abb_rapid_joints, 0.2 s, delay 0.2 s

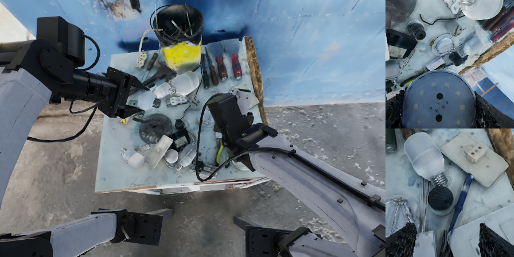R joints 36 93 52 -13 27 33, 361 -67 94, 69 -7 -72, -11 -99 0, 55. L joints 8 86 81 -68 33 -62, 324 185 224, 32 -50 -80, 81 -29 51, 53. Camera 96 9 613, 37 8 -92, 10 -99 -5
T_ROB_R: MoveAbsJ [36.1,93.0,51.7,-12.7,27.3,32.7], vmax, fine, tool0;
T_ROB_R: g_MoveTo 54.9;
T_ROB_L: MoveAbsJ [8.4,85.7,81.0,-67.6,33.0,-62.0], vmax, fine, tool0;
T_ROB_L: g_MoveTo 53.4;

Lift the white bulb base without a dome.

T_ROB_R: MoveAbsJ [37.5,95.8,51.7,-9.7,30.5,34.5], vmax, fine, tool0;
T_ROB_R: g_MoveTo 54.0;
T_ROB_L: MoveAbsJ [8.4,85.7,81.7,-67.5,33.0,-62.0], vmax, fine, tool0;
T_ROB_L: g_MoveTo 42.9;
